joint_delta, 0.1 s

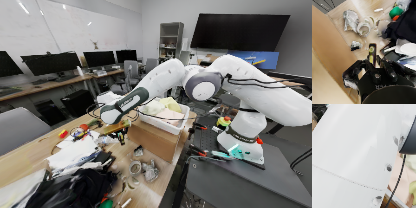R joints 22 65 1 -62 7 118 51, 658 307 218, -18 8 -98, 53 85 -3, 26. Camera 272 515 789, 39 -72 -58, -87 -49 2

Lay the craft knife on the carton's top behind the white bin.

R469477516553470404348474
